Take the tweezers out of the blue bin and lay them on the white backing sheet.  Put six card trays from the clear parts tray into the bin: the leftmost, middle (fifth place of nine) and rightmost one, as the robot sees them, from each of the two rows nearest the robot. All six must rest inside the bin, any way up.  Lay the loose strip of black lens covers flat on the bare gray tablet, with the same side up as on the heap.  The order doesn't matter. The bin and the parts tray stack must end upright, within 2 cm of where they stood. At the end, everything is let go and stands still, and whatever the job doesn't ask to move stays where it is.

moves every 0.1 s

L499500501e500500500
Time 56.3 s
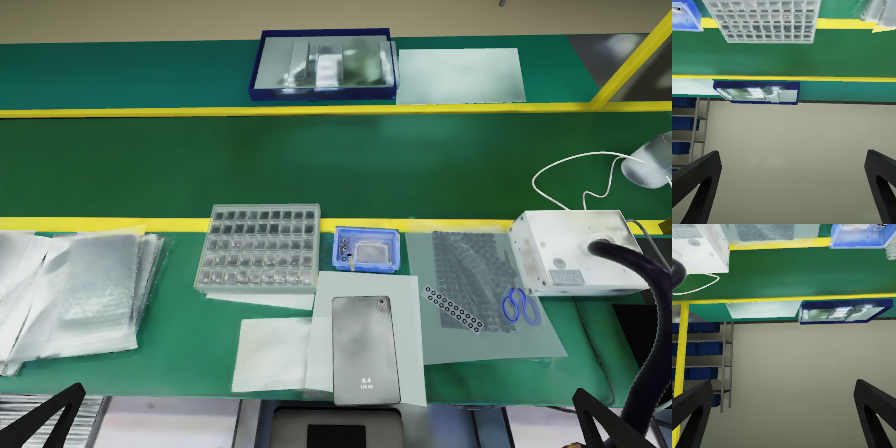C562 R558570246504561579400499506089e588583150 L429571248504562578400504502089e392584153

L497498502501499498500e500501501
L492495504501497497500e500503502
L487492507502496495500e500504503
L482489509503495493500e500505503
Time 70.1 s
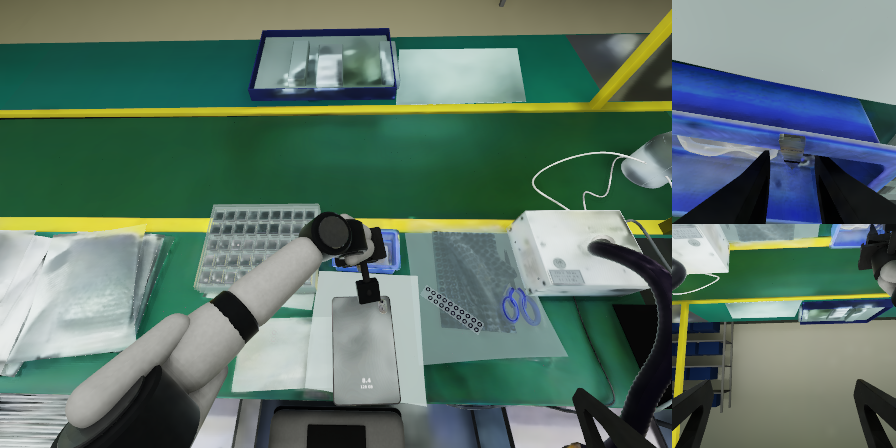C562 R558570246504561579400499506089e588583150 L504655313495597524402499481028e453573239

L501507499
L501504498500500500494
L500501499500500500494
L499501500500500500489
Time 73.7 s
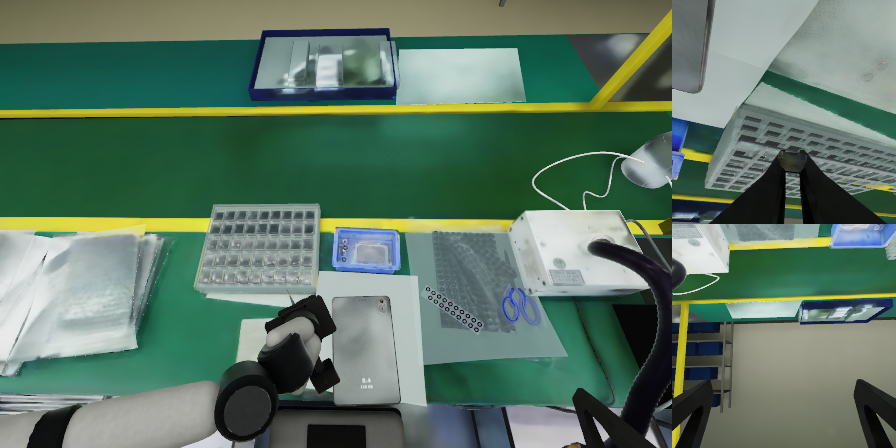C562 R558570246504561579400499506089e588583150 L474645276478588542412501453008e409564222

L471508472504492504500
L479505482502495503500e494493493
L484509487501496501500e497496496
L484512488503496501500
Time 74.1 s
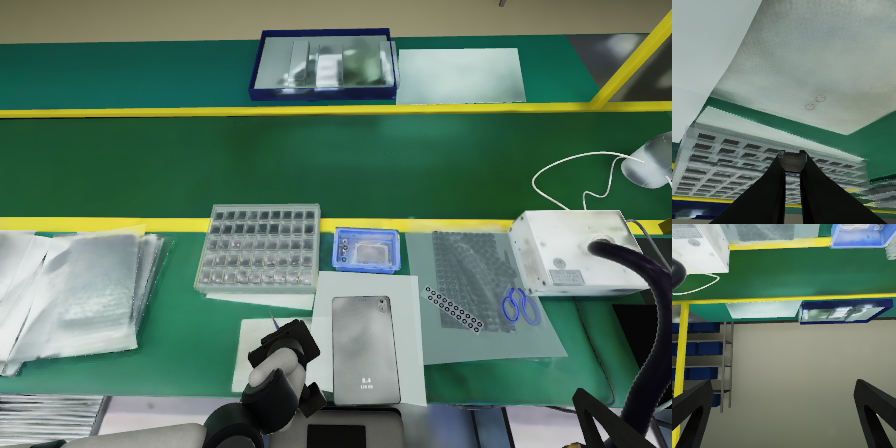C562 R558570246504561579400499506089e588583150 L466649268473586543415500447008e406563219

L483513487503496502500
L487511489501497501500
L492511494
L493512497
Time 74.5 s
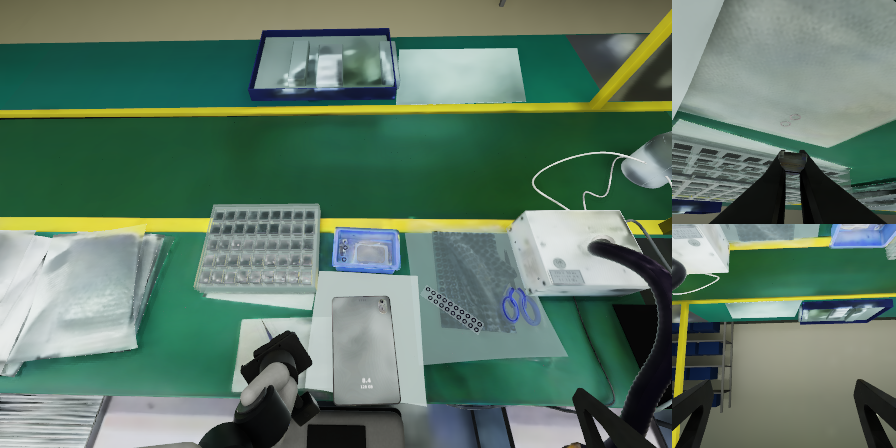C562 R558570246504561579400499506089e588583150 L463654264472585544417501445008e405565217

L493513496
L495510496
L496507497
L496506498
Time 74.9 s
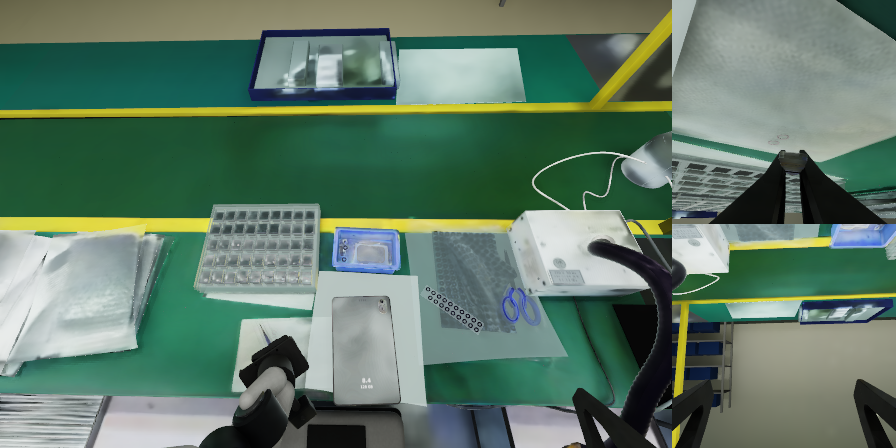C562 R558570246504561579400499506089e588583150 L461657263471585544417501445008e405567217

L496507498
L496507499
L497507498
L499504499499500501525
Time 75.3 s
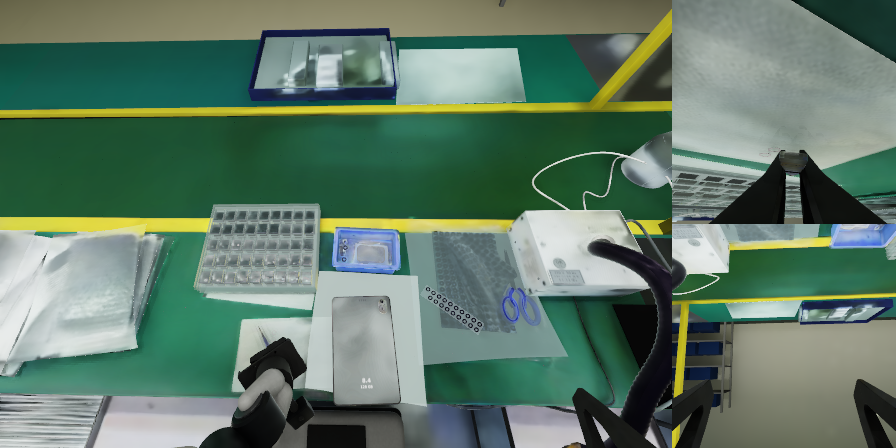C562 R558570246504561579400499506089e588583150 L460660262471585544417500444013e404568216

L500502500499500501525
L500500500500500500516
hold
hold
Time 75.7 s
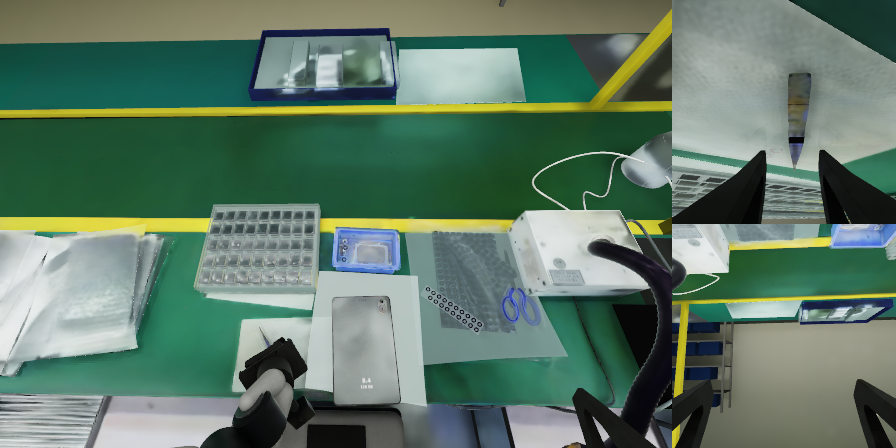C562 R558570246504561579400499506089e588583150 L460660263471585544417500445032e404568217

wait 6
L501490499
L502479497
L497467499499497498500
L491463501498493497500
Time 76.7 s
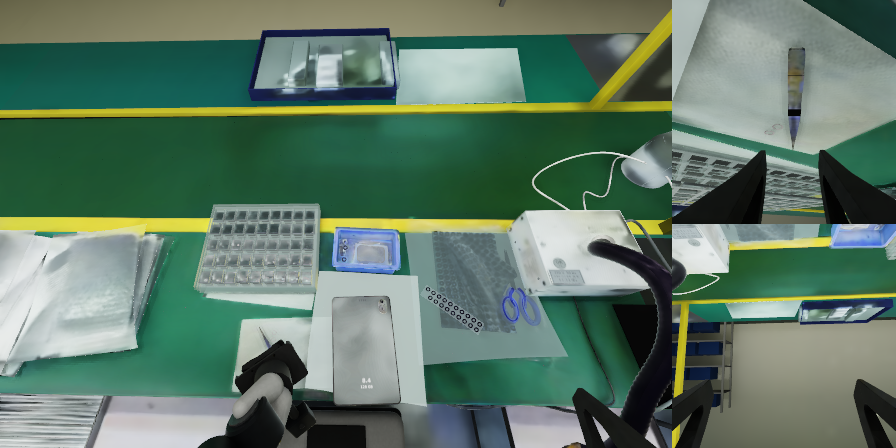C562 R558570246504561579400499506089e588583150 L461652261472587542418501443032e402563215

L482465505497488494500
L480468508495486491500
L475475513495485490488
L474480516495485490488
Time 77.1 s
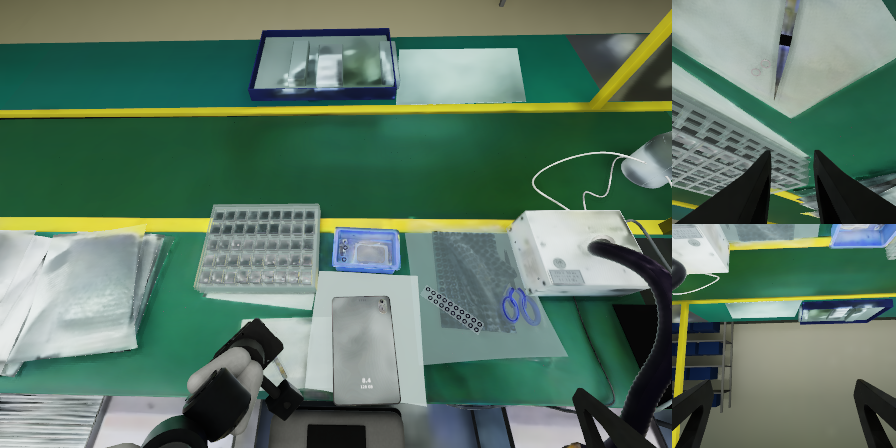C562 R558570246504561579400499506089e588583150 L453640265476592530432506427023e396555209

L473487518495485490494
L475494519494485490500
L475500520493485490500
L473502522494484490500e497497499
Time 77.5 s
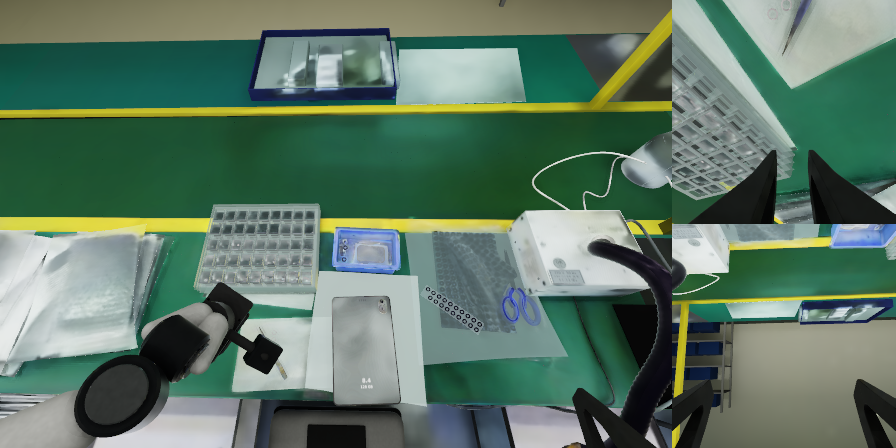C562 R558570246504561579400499506089e588583150 L444636274486597519450509414019e393552206

L474502522494484489500
L475499523494485489500
L475497527495485490500
L476501523494485490500
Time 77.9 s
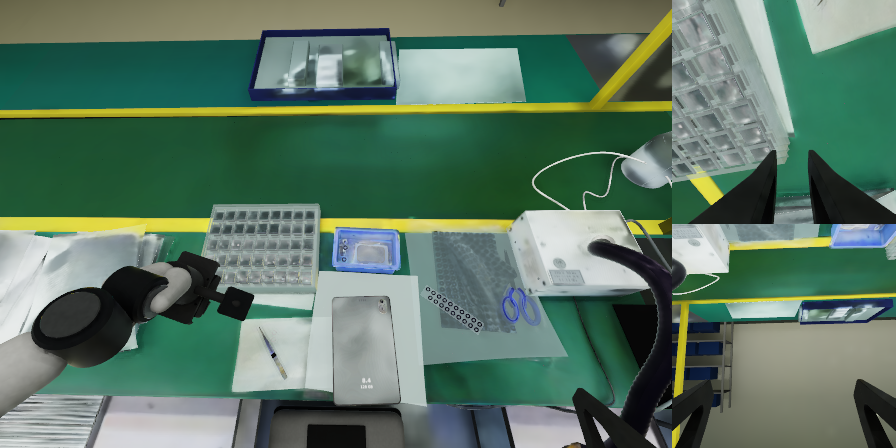C562 R558570246504561579400499506089e588583150 L433635285497600509472508404019e393552207

L481503520494486489500
L487502517495489490500
L490502513496491493500
L493502509496493494500
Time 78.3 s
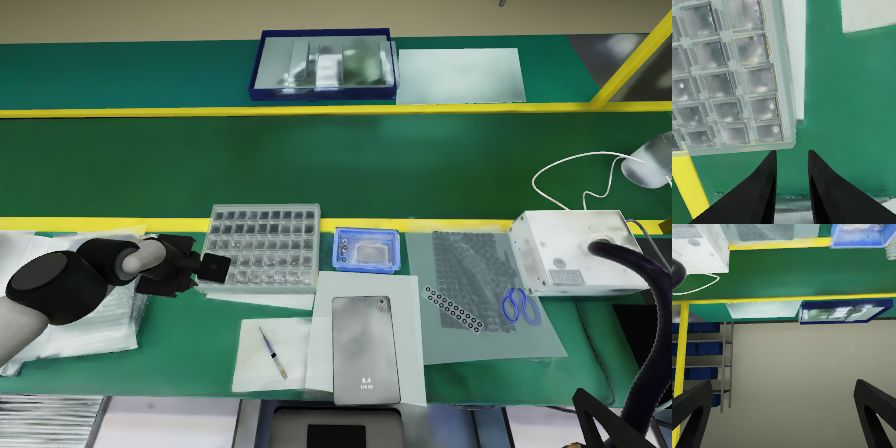C562 R558570246504561579400499506089e588583150 L426635292507600504488505401019e394555209

L495501509496494494500
L495501508497495495500
L497501506498496496500
L499502504498497496500
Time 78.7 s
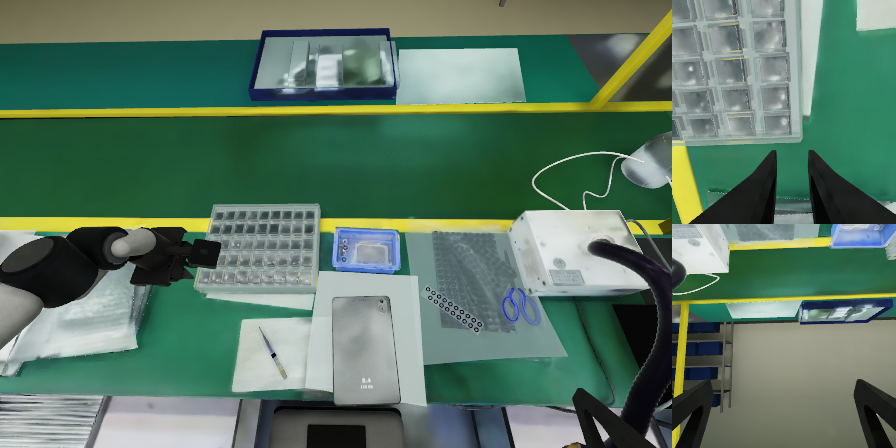C562 R558570246504561579400499506089e588583150 L423635295512599502496502400019e394557211

L499501504498497497500
L498501505498497497500
L499500505498497496500
L499500504499498497500
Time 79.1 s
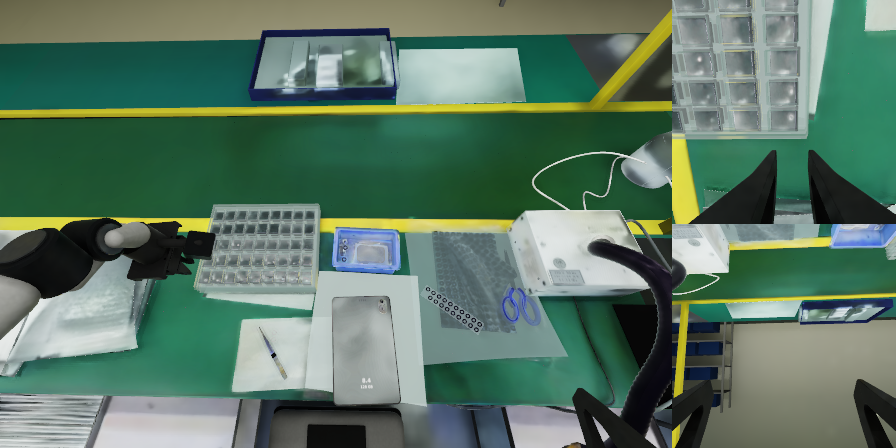C562 R558570246504561579400499506089e588583150 L422635298515599500500500400019e395558212

hold
L503501500
L503501500
L502501500
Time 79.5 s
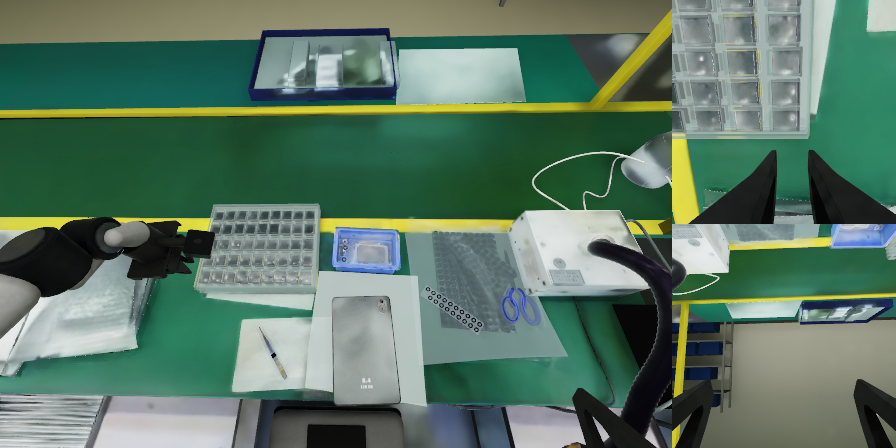C562 R558570246504561579400499506089e588583150 L422635298516599500500500400019e395559212

hold
hold
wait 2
L499504501
L498508502500500501500
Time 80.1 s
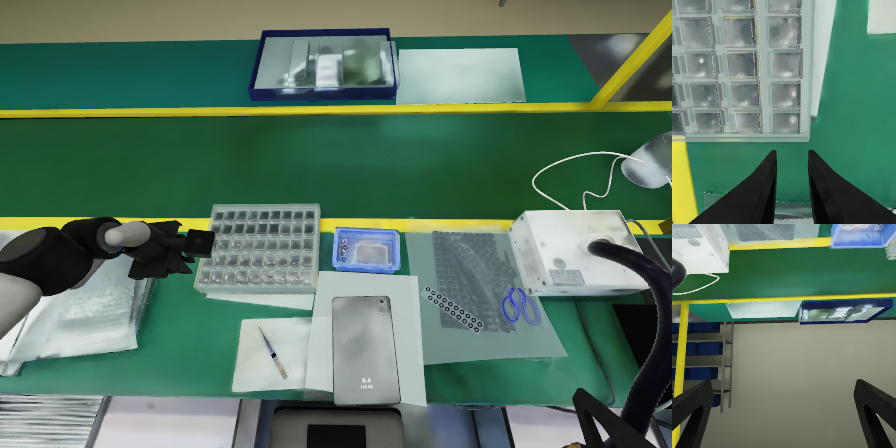C562 R558570246504561579400499506089e588583150 L422636298517599500500500400019e396559213

L497513502500501503500
L496515503500501504500
L496516503500501504500
L498516501500501504500
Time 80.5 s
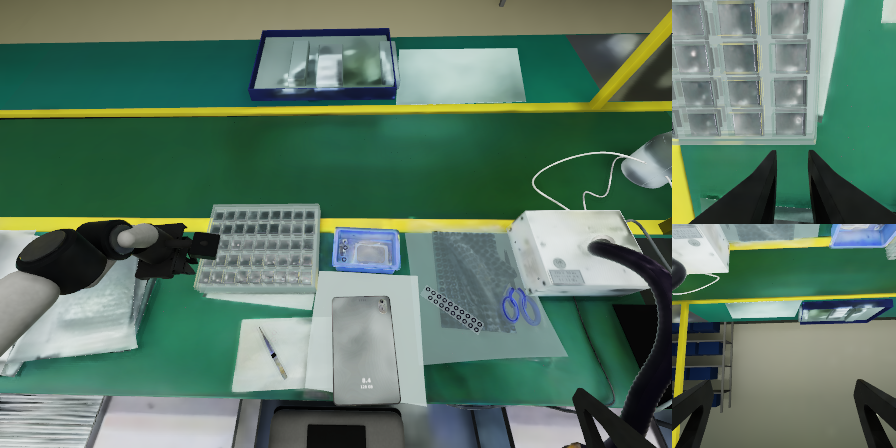C562 R558570246504561579400499506089e588583150 L421641299513599499500499400019e397562214

L499514500500501504500
L499508501501500503500
L498506501501500503500
L497506501501500503500
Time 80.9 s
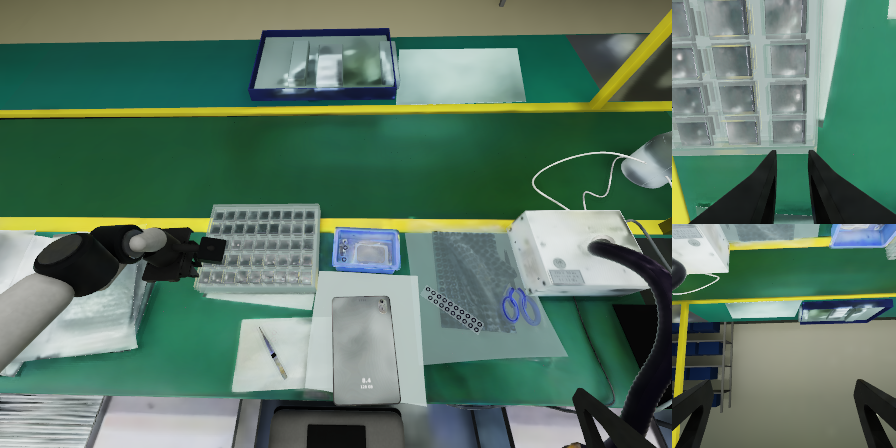C562 R558570246504561579400499506089e588583150 L421644299511599499498499400019e398564215

L498508501501500503500
L497507501501500503500
L497507500501500503500
L497507501501500503500
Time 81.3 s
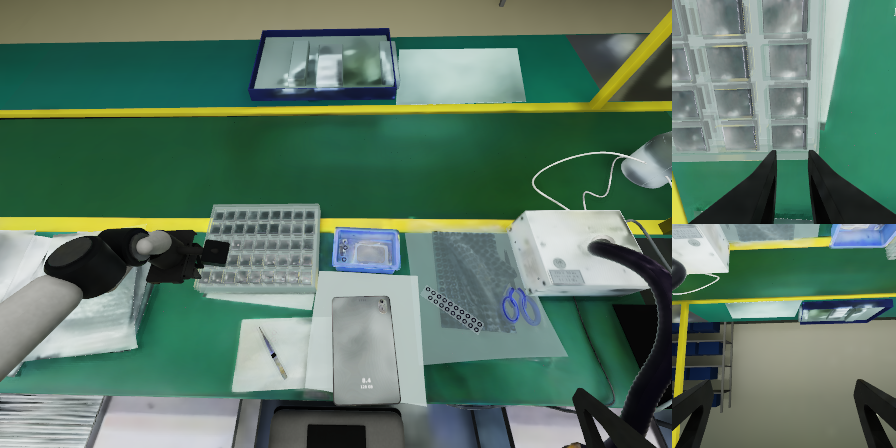C562 R558570246504561579400499506089e588583150 L421646299509600499498499400019e398565216

L498505501
L498503501
L497501501
L497501501
L497501501
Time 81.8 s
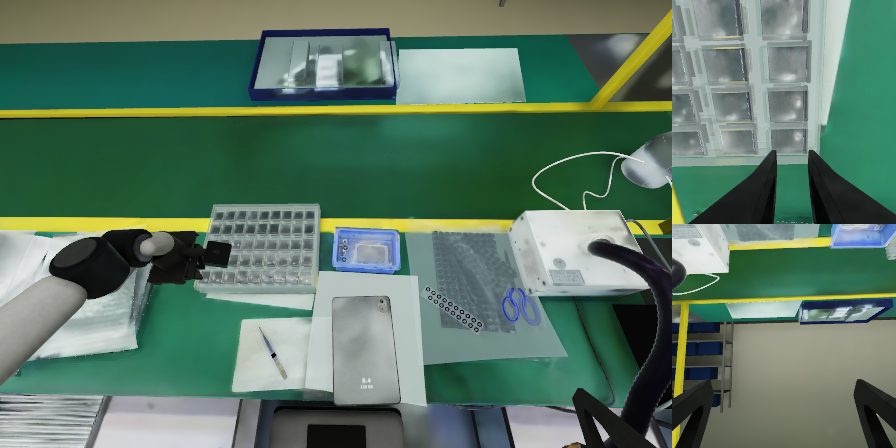C562 R558570246504561579400499506089e588583150 L422647299508600499498499400019e399565216

L496501501
L498501501
hold
hold
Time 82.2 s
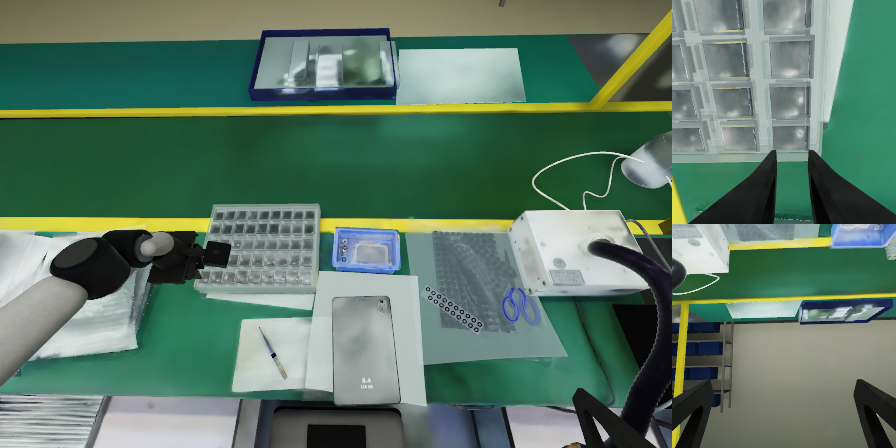C562 R558570246504561579400499506089e588583150 L421647299507600499498500400019e399565216

hold
L499506500500499502500
L498510500
L501509499500500501500
L501507499500500502500
